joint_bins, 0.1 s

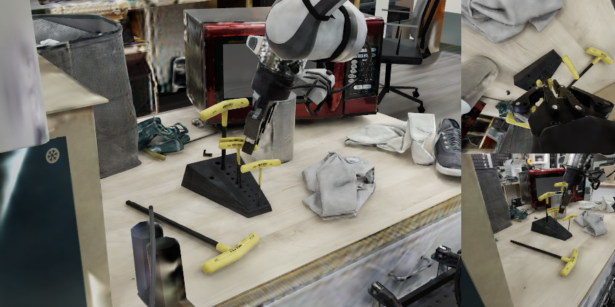R joints 7 -7 8 -145 19 152 -36, 493 151 122, 22 20 -96, -57 82 4, 20. Camera -276 772 533, 74 -55 -40, -60 -80 0

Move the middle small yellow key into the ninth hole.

128 128 127 128 128 128 128 57
